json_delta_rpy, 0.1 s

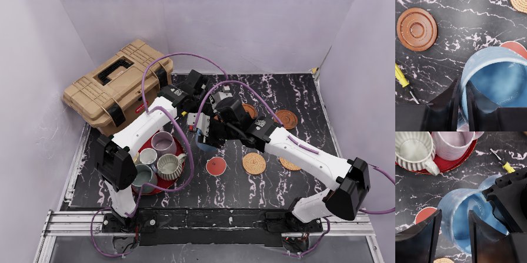R 245 22 224, 29 73 -61, 95 -12 30, 35. L 330 6 196, 23 -58 -78, -96 -26 -8, 7. Camera -172 28 947, 52 2 -86, 0 -100 -2

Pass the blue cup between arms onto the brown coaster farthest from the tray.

{"right": {"position": {"x": -0.7, "y": -1.3, "z": -3.0}, "rotation": {"roll": -0.5, "pitch": 0.2, "yaw": 0.1}, "grip": 0.37}, "left": {"grip": 0.00}}
